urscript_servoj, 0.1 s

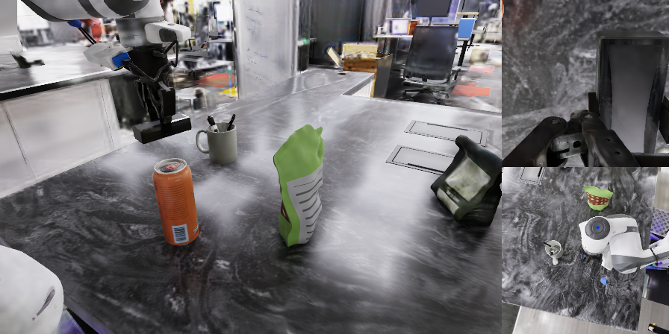R joints 20 -19 7 -129 2 111 34, 407 211 164, 2 0 -100, 16 99 0, 47. Camera 37 -379 409, 66 59 -47, 65 -76 -3
servoj([0.3506, -0.3324, 0.1214, -2.2535, 0.0265, 1.9412, 0.5976])
rq_move(121)

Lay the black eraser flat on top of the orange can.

servoj([0.3218, -0.4424, 0.1029, -2.2085, 0.0398, 1.7775, 0.6620])
rq_move(237)
